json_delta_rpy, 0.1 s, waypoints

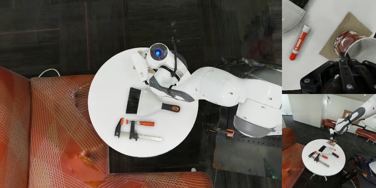R 580 -191 107, 4 -12 -99, 49 -86 13, 6. Camera 578 179 1422, 3 -16 -99, -99 -15 -1

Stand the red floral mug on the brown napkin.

{"arm": {"position": {"x": -1.2, "y": 3.8, "z": -13.5}, "rotation": {"roll": 0.8, "pitch": -1.1, "yaw": 0.6}, "grip": 0.00}}
